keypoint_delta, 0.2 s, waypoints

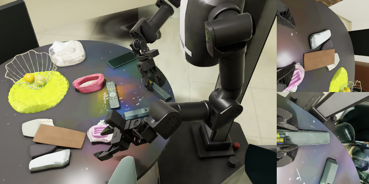R 89 1050 1040, 37 81 -45, -78 0 -63, 43. L -173 940 604, -78 60 17, 20 -2 98, 92. Camera 1060, 0 72 69, 100 0 0

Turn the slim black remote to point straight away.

R499493500467499473534499527
